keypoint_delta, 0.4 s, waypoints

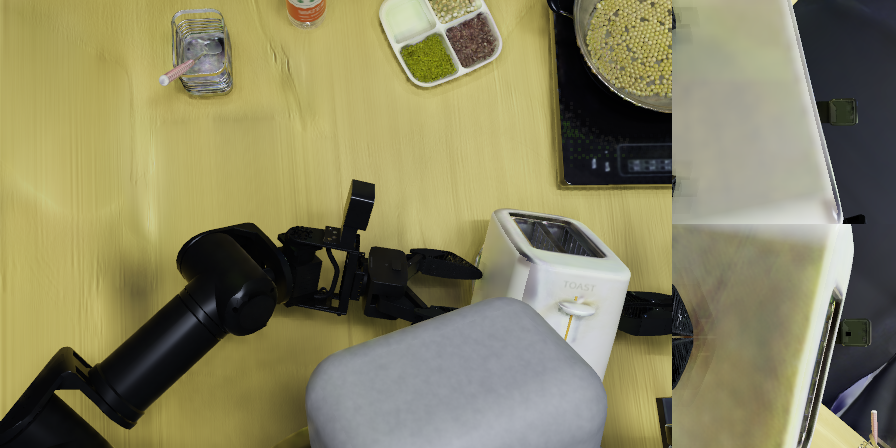R 338 955 65, -100 8 2, 7 75 65, 0. L 197 952 82, 99 7 -14, -4 -75 -66, 92. Camera 1143, 0 98 18, 100 0 0

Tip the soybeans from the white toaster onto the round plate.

R430490508501504480499496488 L449491474502522492502474532
